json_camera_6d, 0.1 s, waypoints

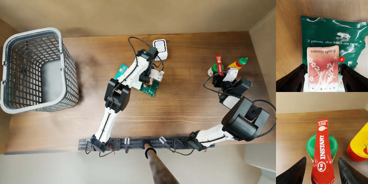R 506 -112 882, 5 -73 68, 100 5 -2, 60. L 59 -88 931, 13 35 93, -32 90 -29, 61. Camera 905, -2 -29 -96
{"right": {"position": [0.506, -0.112, 0.882], "rotation": [0.024, -0.681, -0.732, 0.999, 0.052, -0.016], "gripper": 0.060}, "left": {"position": [0.059, -0.088, 0.931], "rotation": [0.937, 0.262, -0.232, -0.323, 0.901, -0.289], "gripper": 0.061}}

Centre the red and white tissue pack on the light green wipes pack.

{"right": {"position": [0.506, -0.113, 0.880], "rotation": [0.017, -0.682, -0.731, 0.999, 0.041, -0.016], "gripper": 0.060}, "left": {"position": [0.059, -0.089, 0.931], "rotation": [0.937, 0.262, -0.232, -0.323, 0.901, -0.290], "gripper": 0.050}}
